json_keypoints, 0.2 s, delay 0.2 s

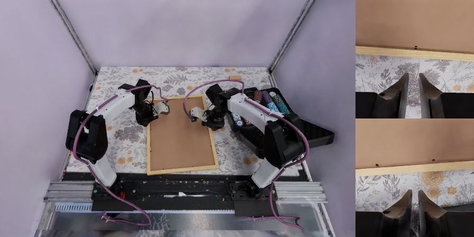R 281 -148 81, -2 27 -96, 100 0 -2, 11. L 311 184 78, 2 -26 -96, -98 -19 3, 15. Camera -121 11 854, 51 2 -86, 0 -100 -2
{"right": {"points": [283.1, -181.0, 195.9, 265.2, -148.4, 80.8, 296.5, -148.2, 80.2]}, "left": {"points": [308.6, 215.3, 193.3, 293.6, 180.6, 78.0, 328.5, 187.2, 77.0]}}

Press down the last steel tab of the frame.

{"right": {"points": [227.8, -190.1, 167.1, 211.8, -146.0, 56.2, 232.5, -144.2, 55.9]}, "left": {"points": [236.2, 210.6, 179.9, 226.5, 167.2, 67.6, 255.0, 171.0, 67.3]}}
